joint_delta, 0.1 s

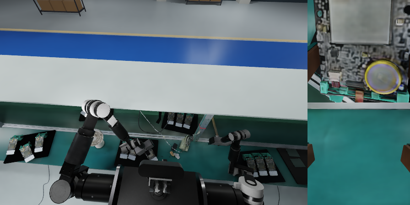R joints 132 -65 -87 -114 37 143 15, 397 -471 102, 20 2 -98, -1 -100 -2, 74. L joints 154 -104 -122 -116 -51 19 -5, 307 84 86, 15 -21 -97, -51 82 -26, 64. Camera -65 22 1195, 63 4 -78, 7 -100 1

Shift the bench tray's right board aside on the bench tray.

L501493498507470507505460
